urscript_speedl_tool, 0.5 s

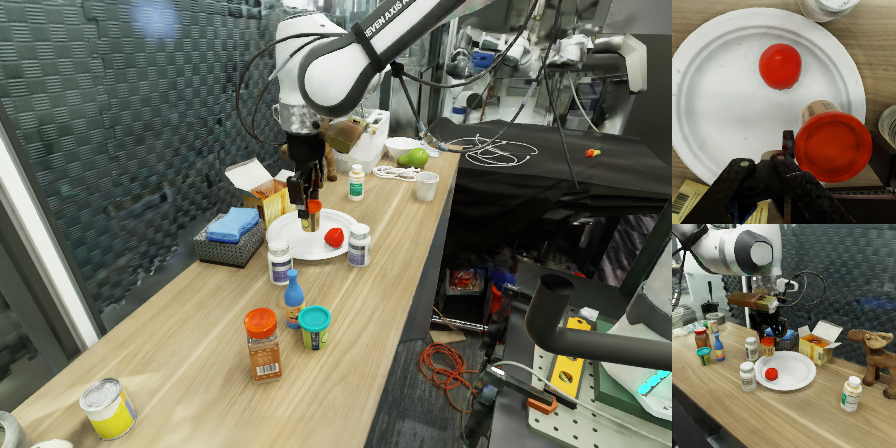R -56 360 656, 1 100 0, -29 0 -96, 51. Camera 470, 0 52 85, 100 0 0

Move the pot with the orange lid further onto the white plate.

speedl(in_tool([0.006, -0.001, 0.039, 0.00, 0.00, 0.00]), a=5)
rq_move(220)
